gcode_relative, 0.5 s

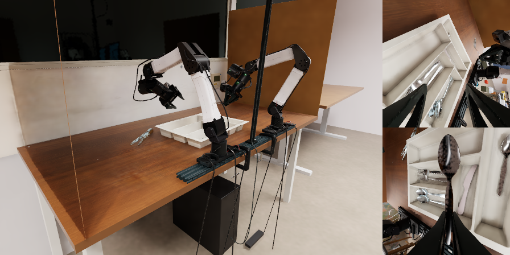R 237 -93 160, 27 55 -79, 10 -83 -55, 10. L 342 165 185, 0 -82 -57, -48 -50 72, 58. Camera -530 913 428, 69 -66 -31, -69 -72 0

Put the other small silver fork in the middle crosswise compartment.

T1 G91 G1 X4.5 Y-20.3 Z-22.0 A-16.3 B1.6 C-2.2 S0.0
T2 G91 G1 X39.8 Y46.0 Z-27.4 A18.0 B-3.0 C-8.8 S59.4
